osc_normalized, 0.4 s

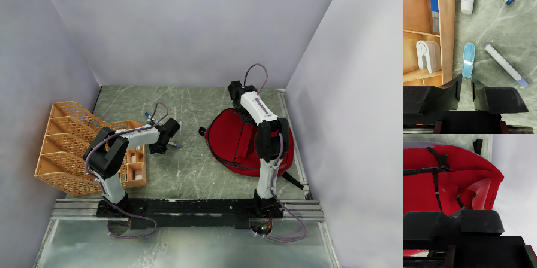R 385 -305 133, 20 -58 -79, -18 -81 56, 0. L 281 190 23, 36 38 -86, 32 -91 -27, 23. Camera -185 -18 960, 52 -2 -85, 0 -100 3

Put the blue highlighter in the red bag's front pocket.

[0.064, -0.023, 0.018, 0.085, -0.024, -0.097, 1.00, 0.000, 0.000, 0.000, 0.000, 0.000, 0.000, 1.00]
